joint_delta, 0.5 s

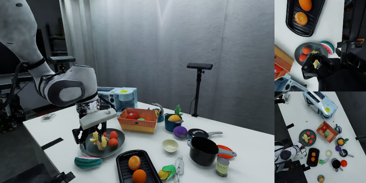R joints -11 -7 26 -163 17 158 -83, 353 87 124, 1 7 -100, -99 13 0, 68. Camera 110 -418 499, 71 65 -27, 66 -75 -5

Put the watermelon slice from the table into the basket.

R540489561471414525474499
